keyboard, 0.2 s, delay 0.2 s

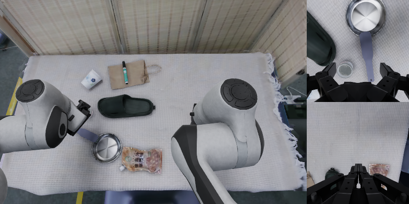R 143 650 157, -5 100 5, 0 5 -100, 1. L -300 749 199, 1 100 2, -57 2 -82, 85. Camera 910, 0 93 36, 100 0 0

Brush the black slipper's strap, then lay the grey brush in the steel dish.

R> x1 L> x1
